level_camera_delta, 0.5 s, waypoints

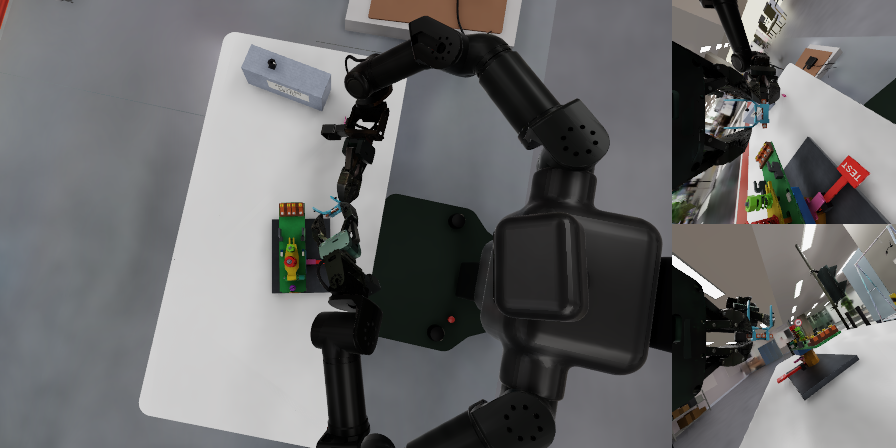R 30 1013 168, -27 -2 -96, 48 86 -15, 15. L -6 989 145, -16 62 77, -81 36 -46, 57. Camera 1193, 1 99 11, 100 -1 0

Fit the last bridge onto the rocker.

R502505518517492517499 L501500500500500500459
